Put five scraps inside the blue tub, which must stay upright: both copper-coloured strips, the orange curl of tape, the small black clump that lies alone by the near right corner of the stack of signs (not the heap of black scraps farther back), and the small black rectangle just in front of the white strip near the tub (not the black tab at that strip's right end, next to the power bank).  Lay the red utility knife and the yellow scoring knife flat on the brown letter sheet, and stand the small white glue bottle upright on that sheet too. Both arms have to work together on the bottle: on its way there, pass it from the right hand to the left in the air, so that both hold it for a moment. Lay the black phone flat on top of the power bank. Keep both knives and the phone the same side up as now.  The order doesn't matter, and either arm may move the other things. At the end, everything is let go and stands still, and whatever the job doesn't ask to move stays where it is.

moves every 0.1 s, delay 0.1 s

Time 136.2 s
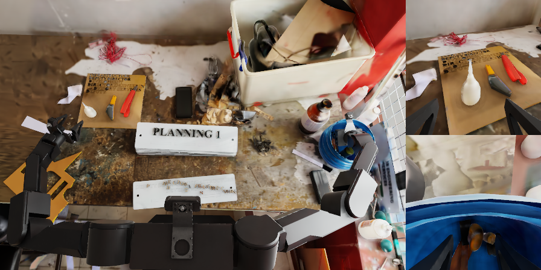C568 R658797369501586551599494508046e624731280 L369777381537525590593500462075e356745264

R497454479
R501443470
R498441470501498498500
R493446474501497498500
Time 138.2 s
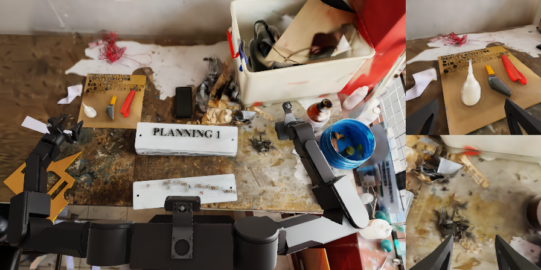C568 R582770367489587548597499524046e624736275 L369777381537525590593500462075e356745264

R428502517506499503505
R431503517504500503505
R430503519503499503508e464517548
R433503520503500502506e461511548
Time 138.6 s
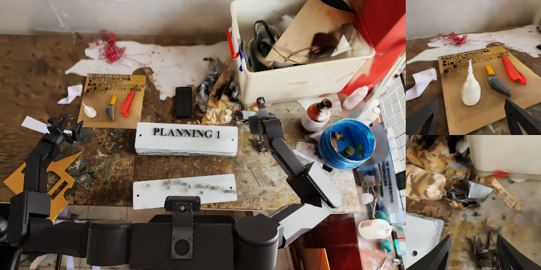C568 R557772376489583554598500520051e611749293 L369777381537525590593500462075e356745264

R439503522503501500510
R440508524501502501508
R441511525499503501513
R443509526499504501510
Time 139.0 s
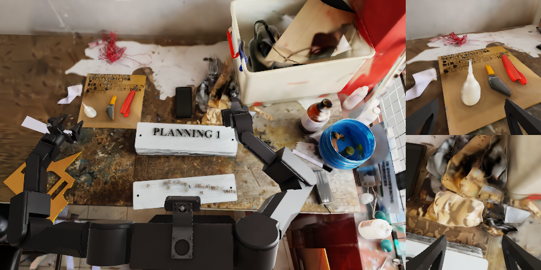C568 R532773386490580559599500517063e594753311 L369777381537525590593500462075e356745264

R445508527499504500514e447494538
R446509527499504500510e446490535
R447509528499504499514
R445511527497505500510
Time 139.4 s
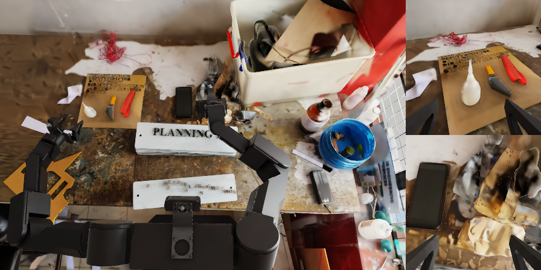C568 R510776397493580560599500511080e572752326 L369777381537525590593500462075e356745264

R447513525497505500514
R451511526499505499510
R465519521499505499510
R474527516498504499506
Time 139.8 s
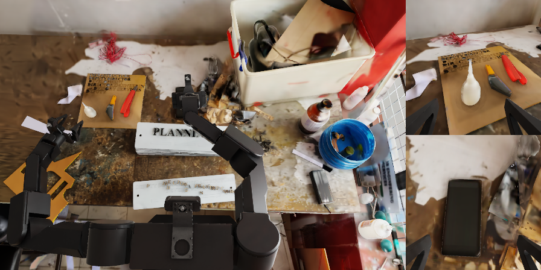C568 R488779407495580560600501506096e549750334 L369777381537525590593500462075e356745264

R491534508497503500500
R501536502496503500500
R505533497496502501500
R501532493495501501500
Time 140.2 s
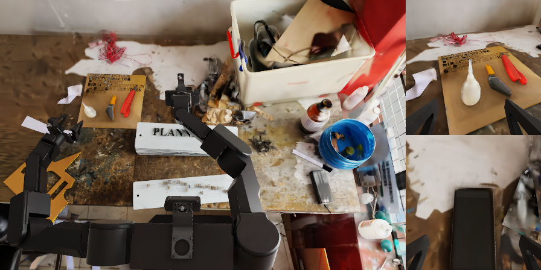C568 R484786412499579562600499503099e539751334 L369777381537525590593500462075e356745264

R497523493496500502500
R496517494497500502500
R498514494497501502500
R499513494497501501500
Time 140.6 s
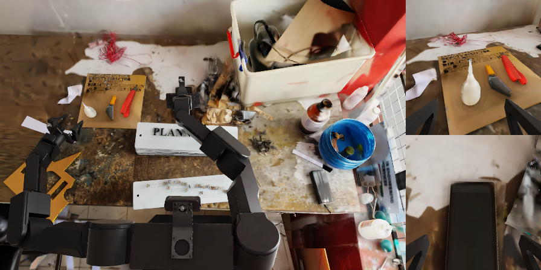C568 R484791412499579561600499503099e539753333 L369777381537525590593500462075e356745264

R498511494497500501500
R498510494
R498510494
R498510494
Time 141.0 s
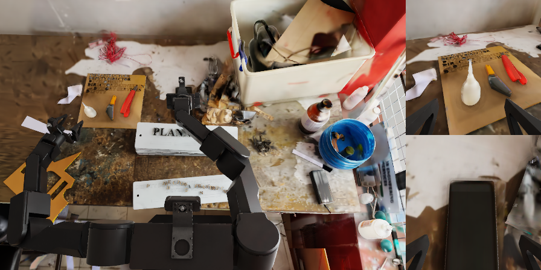C568 R484792412499580560600499503099e538754333 L369777381537525590593500462075e356745264

R498508495
R499504497
hold
hold
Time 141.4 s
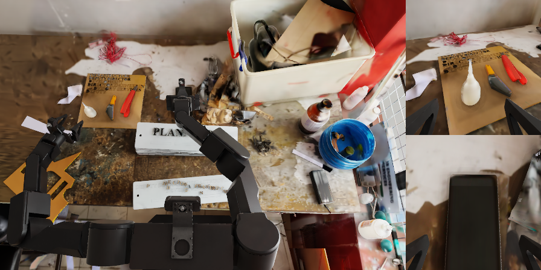C568 R483794411499581559600500503099e538755332 L369777381537525590593500462075e356745264

R499506504
R499512508
R501516507499502500500
R503517505
R503516503
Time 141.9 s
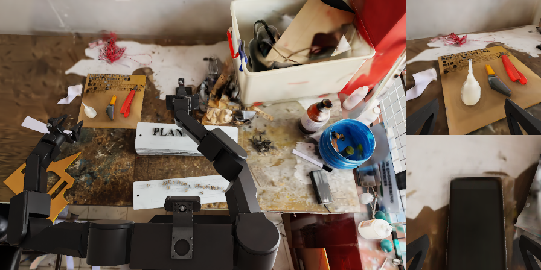C568 R482797413498580560600501503099e536755332 L369777381537525590593500462075e356745264

R502515501
R502512500
R501511500
R501509500
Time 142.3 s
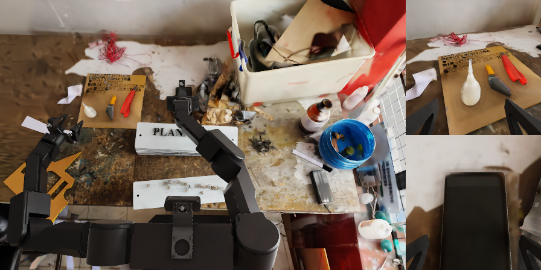C568 R483802414498581559600501502099e534756331 L369777381537525590593500462075e356745264

R501508499
R501505499499500500495e501497502
R501503499499500500495e501496503
R504498503
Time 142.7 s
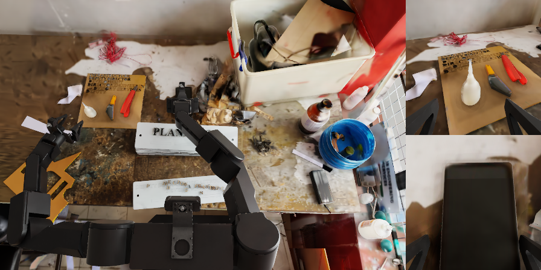C568 R482805413497582558600502502096e534756331 L369777381537525590593500462075e356745264

R504497504
R504497504
R504498503
R505498503501500499490
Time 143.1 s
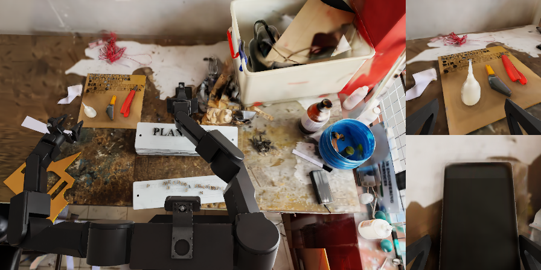C568 R482806413498581558600502502095e533756331 L369777381537525590593500462075e356745264

R505498503501500499490
R502498502501500500495
R502497502
R502498502
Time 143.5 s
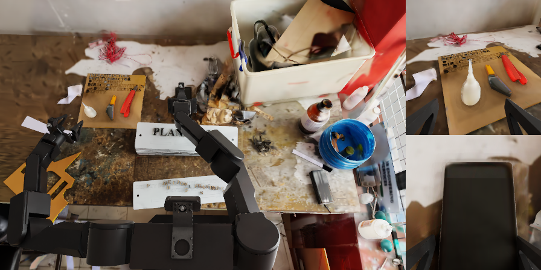C568 R482806413498581558600501503085e533756331 L369777381537525590593500462075e356745264

R502498502
R502498502500500500493
R502498502500500500493
R502498502
R500498501
hold
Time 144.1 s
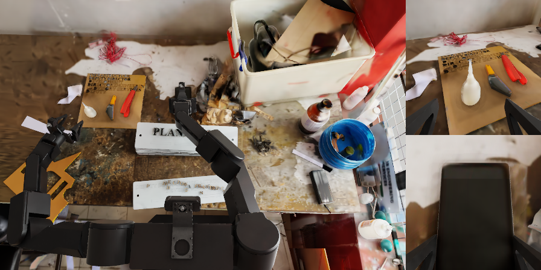C568 R482806413497581558600501503078e534756331 L369777381537525590593500462075e356745264

hold
R500500500500500500494
R500500500500500500494
hold
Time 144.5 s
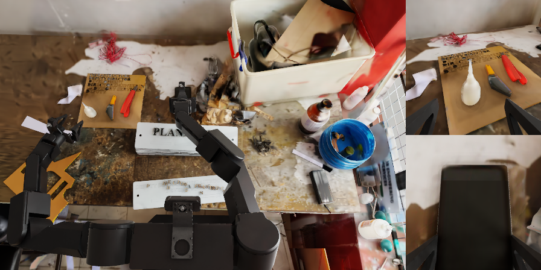C568 R482805414498581558600501503075e534756331 L369777381537525590593500462075e356745264

hold
hold
R500500500500500500460
hold
hold
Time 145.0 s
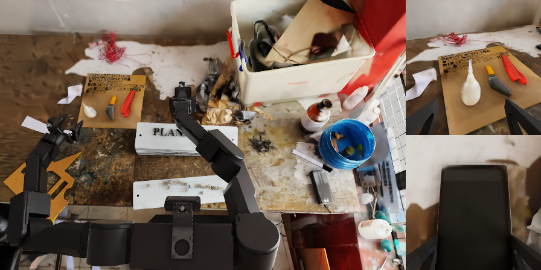C568 R482805414498581558600501503075e534756332 L369777381537525590593500462075e356745264

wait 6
R501486500
R501472500
R501451502
R498433505504498500490
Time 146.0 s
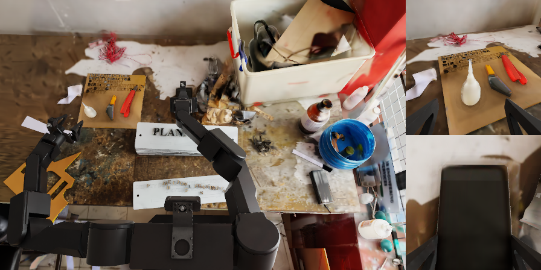C568 R484802412499584554600501501075e536754333 L369777381537525590593500462075e356745264

R498430504507497501490
R501438499506496501490
R517464485503494500490
R530477478504494500490
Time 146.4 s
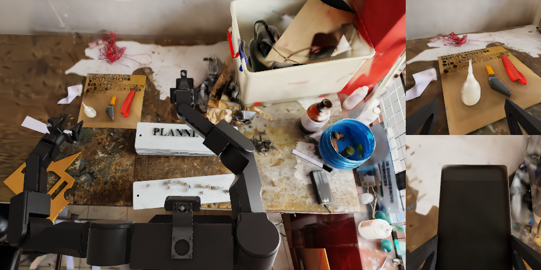C568 R486781411497583555600501503075e544746336 L369777381537525590593500462075e356745264

R542489469504493500490
R543499461503491500490
R542506455501490501490
R542504455501490501490
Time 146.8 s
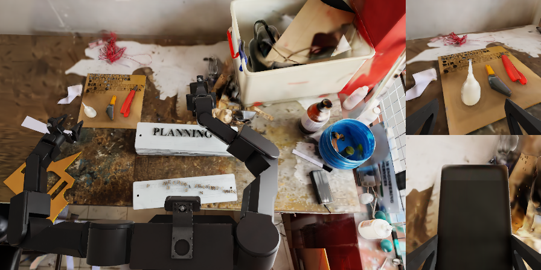C568 R505777400494582557599500510075e567748330 L369777381537525590593500462075e356745264

R542499456501491501490
R543498456501491502490
R543500456501491502490
R545501456501492501490e556494453
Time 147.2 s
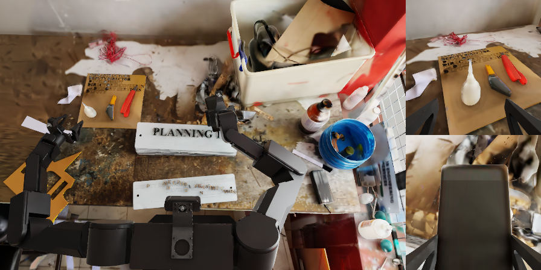C568 R524779384487582556598500522075e591750316 L369777381537525590593500462075e356745264

R545501457501493501490e553490450
R546498458501494501490
R547500458500495501490
R548501459501496500490
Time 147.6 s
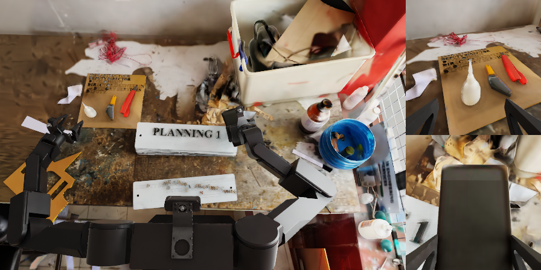C568 R543780369481582555595501531075e611745295 L369777381537525590593500462075e356745264

R549501459
R549501458
R548501459
R549501460500501499490e521446448
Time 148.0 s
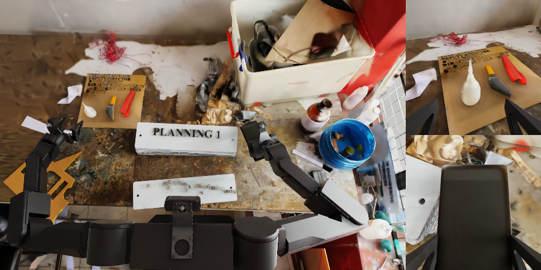C568 R563781353479581555594502533075e625731272 L369777381537525590593500462075e356745264

R551502460499503499490e514437456
R550504459498504499490
R552503460498504497490
R552503460498505497490
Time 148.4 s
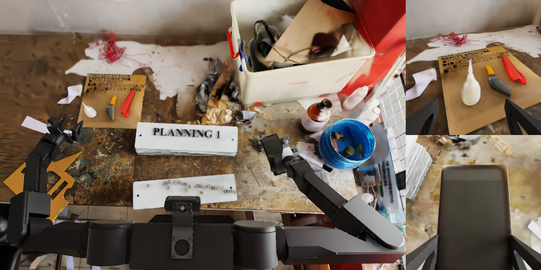C568 R583781339480579558596503529075e630706256 L369777381537525590593500462075e356745264

R556508459497506497490
R560511459496507496490
R562510461496508496490
R561508462496508497490
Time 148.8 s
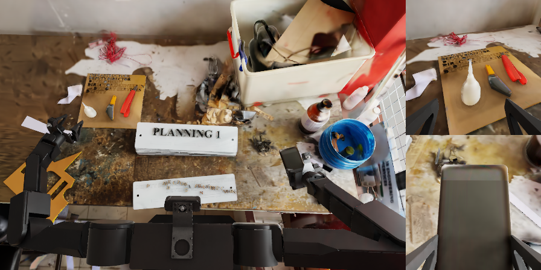C568 R601781324484579559597503523075e625680255 L369777381537525590593500462075e356745264

R558511466497507497490
R556513471497506496490
R548519480497504497490
R542520488498503497490
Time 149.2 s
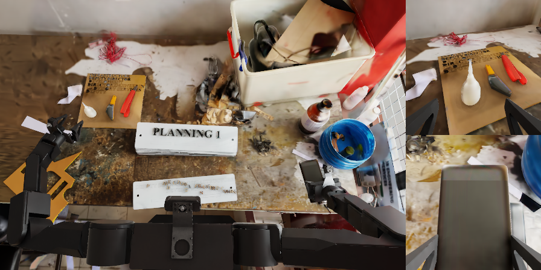C568 R619785312488580558599504516075e623675256 L369777381537525590593500462075e356745264

R534523495499501497490
R523528496
R512526496
R507522496
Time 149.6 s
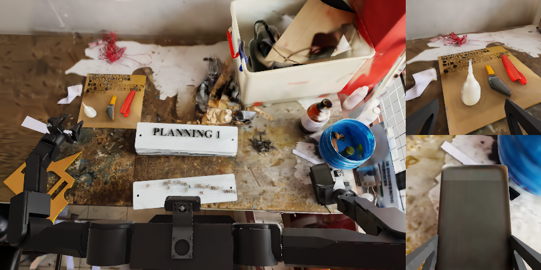C568 R630791311491581558599501514075e625680257 L369777381537525590593500462075e356745264

R503517496
R501515496
R500511496
R501508496
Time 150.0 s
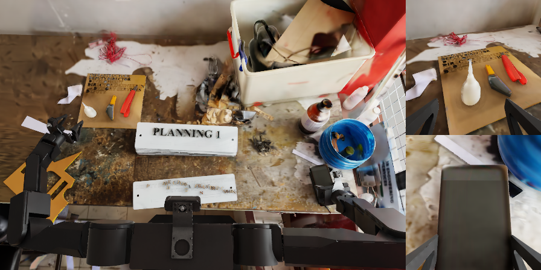C568 R631795311491581558599501514075e626684258 L369777381537525590593500462075e356745264

R501506496
R501507496
R501506496
R500507496
R499505497
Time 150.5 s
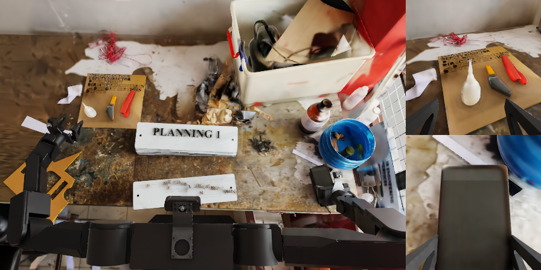C568 R631796310491581558599501514075e626684258 L369777381537525590593500462075e356745264

R499503498
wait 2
R500502499
R500503499
R500503499
R500503499
R500503499500500500526
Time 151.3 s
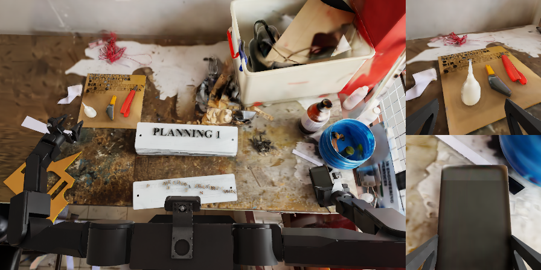C568 R631797310491581558599501514075e627685258 L369777381537525590593500462075e356745264

R500503499500500500526
R500502499500501500523
R499500500500500501505
R498498500
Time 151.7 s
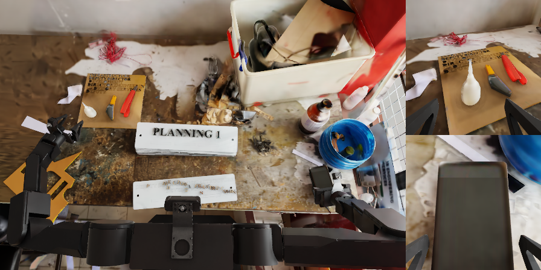C568 R631798310491581557599501514099e627686258 L369777381537525590593500462075e356745264

hold
hold
R501486501
R501473500
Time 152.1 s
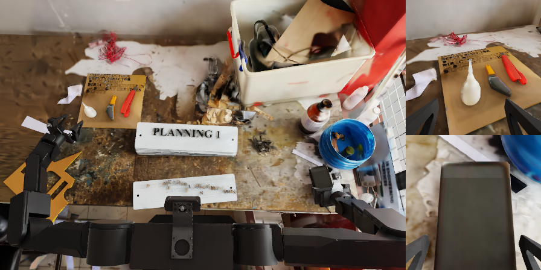C568 R631798309490581557599502515099e626685258 L369777381537525590593500462075e356745264

R499461501
R493456502
R484464504
R482470505
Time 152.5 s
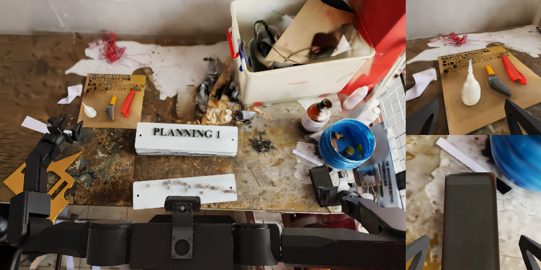C568 R632787308492582556599500513099e623675257 L369777381537525590593500462075e356745264

R484477505
R487479505
R490483506
R491485506
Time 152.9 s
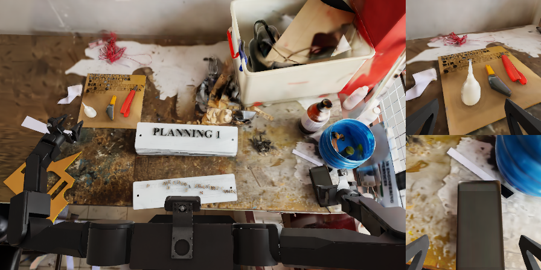C568 R629781308492582556599501514099e620669256 L369777381537525590593500462075e356745264

R493489505
R493490505
R494492505
R495492505
